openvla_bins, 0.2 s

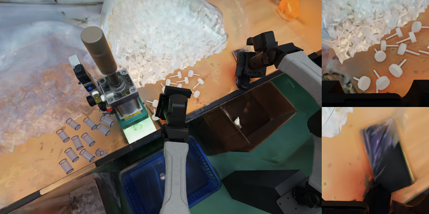R 401 -149 799, 4 -7 100, 100 7 -3, 74. L 13 6 718, -16 -50 85, 96 11 25, 44. Camera 716, 0 -36 -93

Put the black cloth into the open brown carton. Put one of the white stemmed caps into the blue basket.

128 128 127 128 128 128 254 128 128 129 128 127 128 149
